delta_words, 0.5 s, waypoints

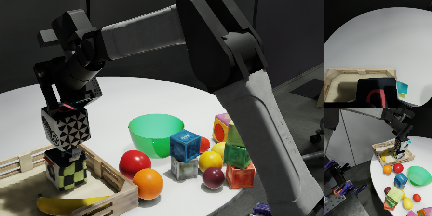R -214 372 826, -51 60 61, 77 1 64, 69. Camera 570, 0 41 91, 100 0 0

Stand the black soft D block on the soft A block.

R left 7 up 4 away 3 tipaway 1 cw 1 tipleft 2 close 1
